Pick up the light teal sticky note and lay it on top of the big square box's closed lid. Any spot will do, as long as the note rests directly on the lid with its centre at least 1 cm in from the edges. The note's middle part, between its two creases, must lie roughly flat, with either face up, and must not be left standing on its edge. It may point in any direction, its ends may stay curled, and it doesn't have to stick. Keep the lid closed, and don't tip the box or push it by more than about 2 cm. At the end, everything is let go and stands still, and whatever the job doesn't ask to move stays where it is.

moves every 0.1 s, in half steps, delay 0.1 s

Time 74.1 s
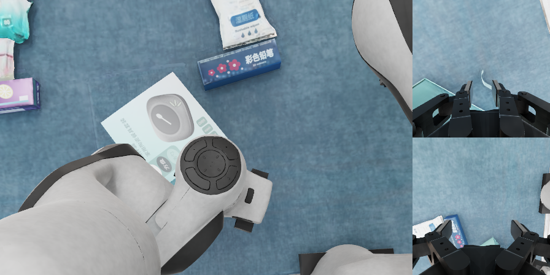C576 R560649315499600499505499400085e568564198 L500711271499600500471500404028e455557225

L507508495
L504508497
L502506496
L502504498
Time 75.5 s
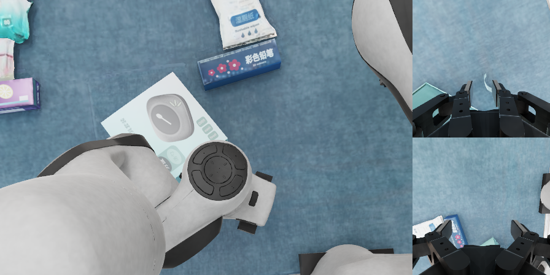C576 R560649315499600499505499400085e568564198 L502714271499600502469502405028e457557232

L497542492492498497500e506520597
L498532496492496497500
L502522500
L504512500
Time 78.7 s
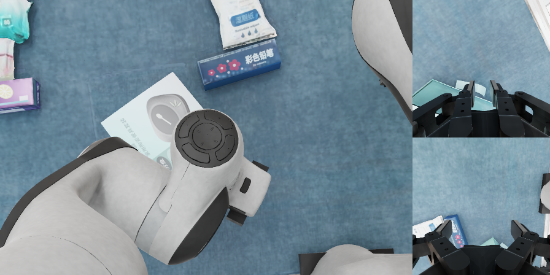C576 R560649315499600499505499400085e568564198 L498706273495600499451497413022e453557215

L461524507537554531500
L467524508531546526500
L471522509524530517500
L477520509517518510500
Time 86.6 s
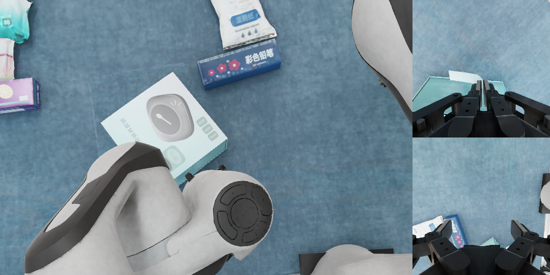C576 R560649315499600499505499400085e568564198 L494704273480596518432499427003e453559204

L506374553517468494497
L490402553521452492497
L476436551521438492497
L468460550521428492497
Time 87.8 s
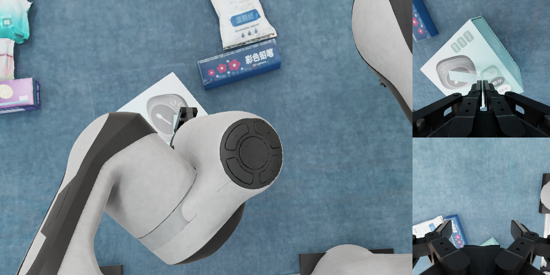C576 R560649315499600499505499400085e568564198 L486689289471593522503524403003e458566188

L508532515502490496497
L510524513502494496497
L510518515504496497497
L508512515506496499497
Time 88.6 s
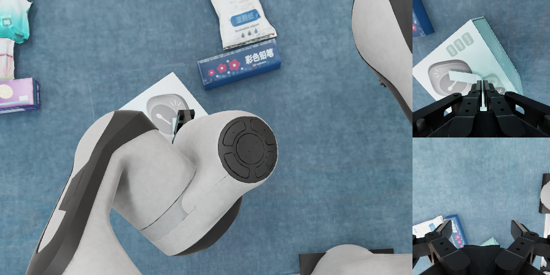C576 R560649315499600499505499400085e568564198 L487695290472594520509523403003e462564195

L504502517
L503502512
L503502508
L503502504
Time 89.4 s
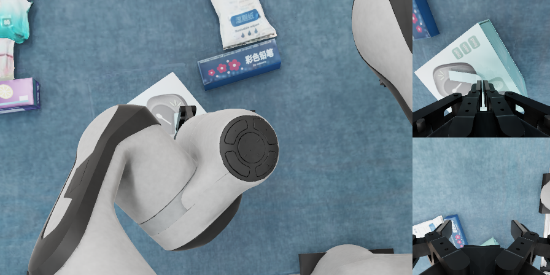C576 R560649315499600499505499400085e568564198 L487695292472594522510525404003e463563197

hold
L498500500
L498502500
hold
L498504500
L498504500500500500514
L498502500500500500512
L498502500500500500510
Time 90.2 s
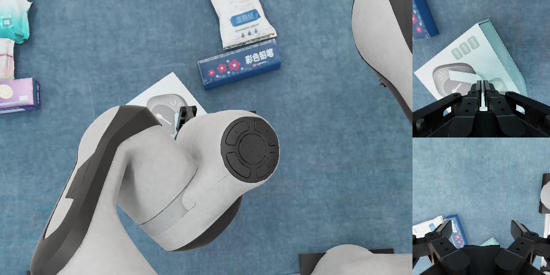C576 R560649315499600499505499400085e568564198 L487695292472594522510526404013e463563197

hold
hold
hold
hold
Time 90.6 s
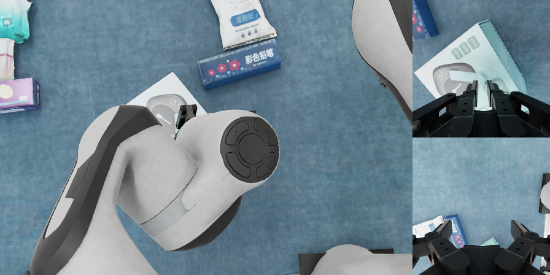C576 R560649315499600499505499400085e568564198 L487696292472594522510525404015e463563197

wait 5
L500492498
L504484497
L507464493500500500515
L511442489500500500515
L511412489495500495540
L511388489491500491533
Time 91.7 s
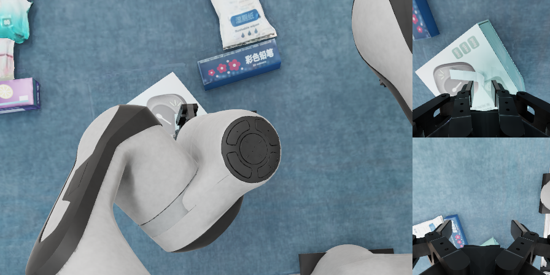C576 R560649315499600499505499400085e568564198 L488693291472594522510525404029e461564195

L511382491488504484540
L509384489484506480540
L510408487486506482536
L508432483488506484528
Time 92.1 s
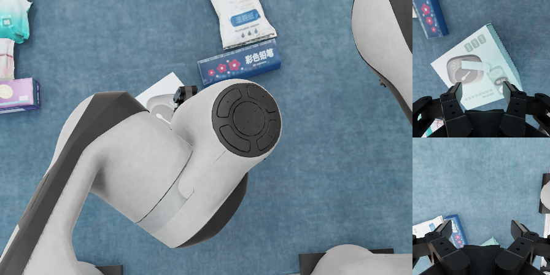C576 R560649315499600499505499400085e568564198 L488679292477596518513521403061e454566187

L510458481489506489520
L511474479491508493512
L512482481491508495500
L512484481491506495500
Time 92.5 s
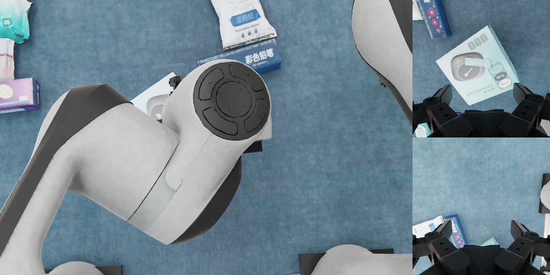C576 R560649315499600499505499400085e568564198 L488674292480597516513519403085e451567183

L512484483493506493500
L512484483493506493500
L512486487495506495500
L507490491496504498500
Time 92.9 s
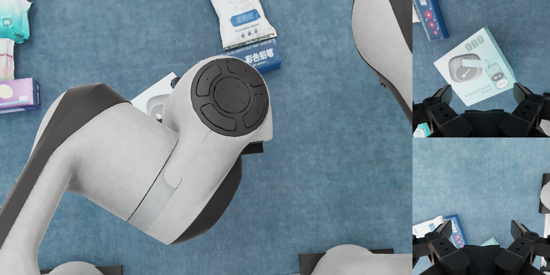C576 R560649315499600499505499400085e568564198 L489673291482597514512516402085e451567183

L503494494
hold
hold
hold
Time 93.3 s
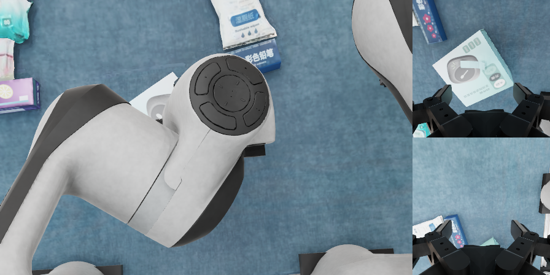C576 R560649315499600499505499400085e568564198 L490672290483598513511515402085e450568181

hold
hold
hold
hold
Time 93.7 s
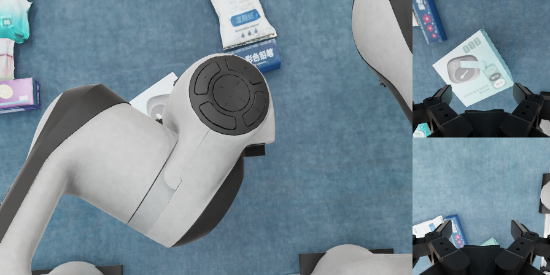C576 R560649315499600499505499400085e568564198 L490672290483598513511515402085e450568181

hold
hold
hold
hold
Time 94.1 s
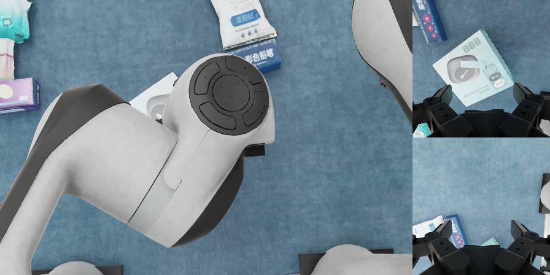C576 R560649315499600499505499400085e568564198 L490672290483598513511515402085e450568181

hold
hold
hold
hold
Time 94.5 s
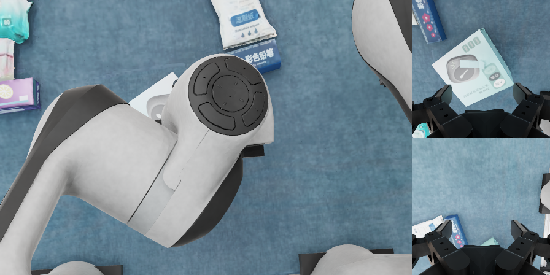C576 R560649315499600499505499400085e568564198 L489672290483598513511515402085e450568181

done
